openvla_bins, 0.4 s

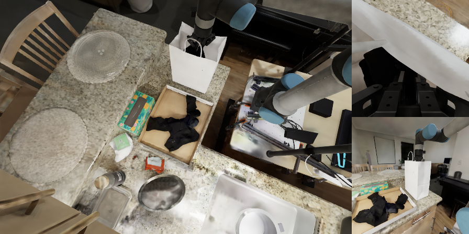R 114 -340 781, 0 26 96, 99 -11 3, 11. Camera 827, 0 -27 -96

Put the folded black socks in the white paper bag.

128 133 146 128 128 128 0
